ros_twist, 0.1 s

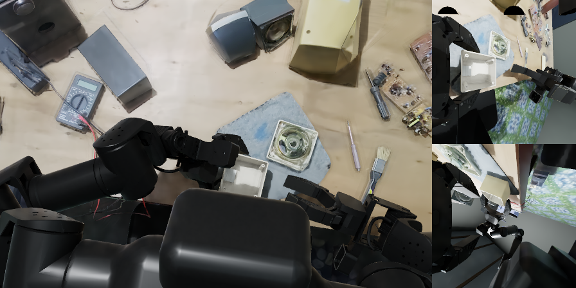R 190 -98 150, 24 97 3, -41 8 91, 108. L 207 -28 37, -7 -63 -77, -99 11 0, 107. Camera 97 16 1103, 17 2 -99, 14 -99 0

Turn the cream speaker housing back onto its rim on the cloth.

right_twist: {linear: {x: 0.000, y: 0.000, z: 0.000}, angular: {x: 0.00, y: 0.00, z: 0.00}}
right_gripper: {position: 0.108}
left_twist: {linear: {x: 0.000, y: 0.000, z: 0.000}, angular: {x: 0.00, y: 0.00, z: 0.00}}
left_gripper: {position: 0.103}
